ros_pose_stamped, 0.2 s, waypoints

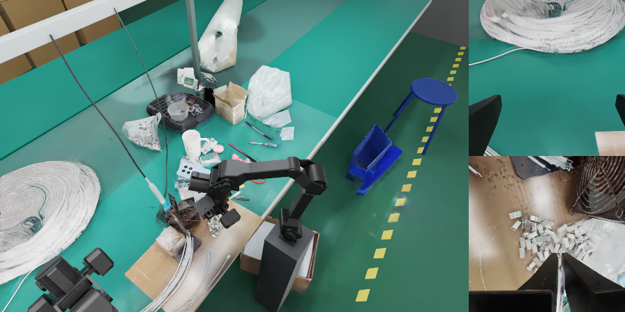R 246 -143 137, 25 6 -97, 94 -24 23, 2. L 355 289 274, 77 -1 -64, -2 -100 0, 86. Camera -142 250 1052, 39 -53 -75, -80 -60 0
right_pose: {position: {x: 0.2458, y: -0.1429, z: 0.1369}, orientation: {x: 0.778, y: 0.616, z: 0.115, w: 0.054}}
right_gripper: {position: 0.0018}
left_pose: {position: {x: 0.3550, y: 0.2894, z: 0.2741}, orientation: {x: 0.905, y: -0.008, z: 0.426, w: 0.004}}
left_gripper: {position: 0.0859}

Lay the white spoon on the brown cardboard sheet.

right_pose: {position: {x: 0.2056, y: -0.1079, z: 0.1064}, orientation: {x: 0.692, y: 0.715, z: 0.041, w: 0.090}}
right_gripper: {position: 0.0000}
left_pose: {position: {x: 0.3548, y: 0.2894, z: 0.2738}, orientation: {x: 0.905, y: -0.008, z: 0.426, w: 0.003}}
